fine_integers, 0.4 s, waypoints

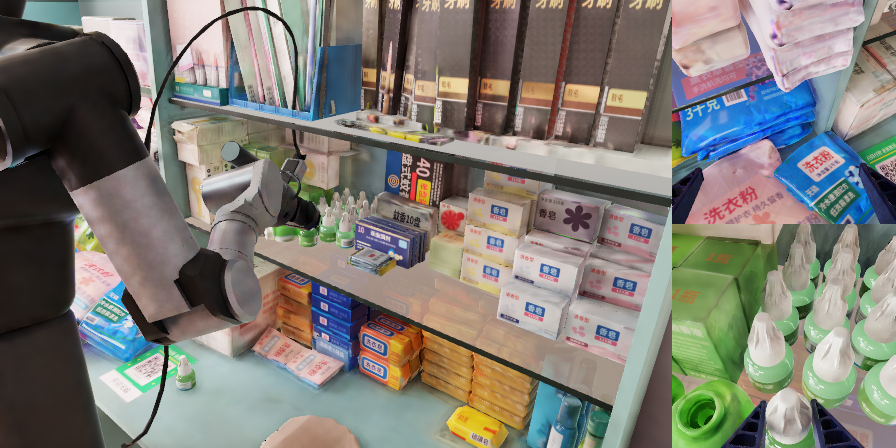R 505 -84 321, 82 26 -50, 30 -95 0, 30. L 242 414 381, 75 -31 -59, -38 -92 0, 103. Camera -227 -765 749, 71 59 -39, 64 -77 1
50482,-8366,32100,-25621,-3947,-14783,2958,24242,41377,38124,26002,-5176,13249,10340

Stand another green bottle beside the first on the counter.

50194,-8318,32755,-25593,-4043,-14750,1725,24242,41377,38124,26002,-5176,13249,10340
